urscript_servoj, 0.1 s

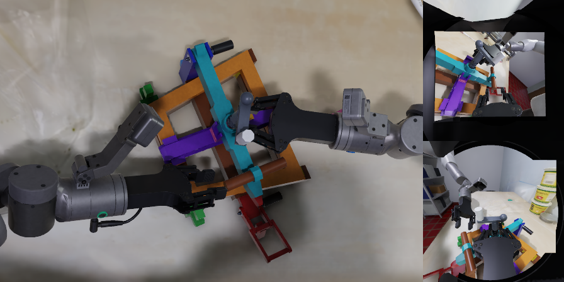R joints 62 49 -98 -92 60 -25 30, 388 23 157, 10 99 -11, 99 -9 8, 20. L joints -71 76 114 -117 -94 1 -34, 290 64 131, 16 -95 -25, -69 -29 66, 35. Camera 178 198 848, 24 -18 -96, 1 -98 18
servoj([1.0756, 0.8588, -1.7062, -1.6030, 1.0413, -0.4306, 0.5287]) # right
rq_move(185) # right
servoj([-1.2437, 1.3229, 1.9870, -2.0342, -1.6365, 0.0260, -0.5917]) # left
rq_move(130) # left

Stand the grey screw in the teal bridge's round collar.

servoj([1.0657, 0.8464, -1.7114, -1.5809, 1.0343, -0.4414, 0.5319]) # right
rq_move(230) # right
rq_move(128) # left
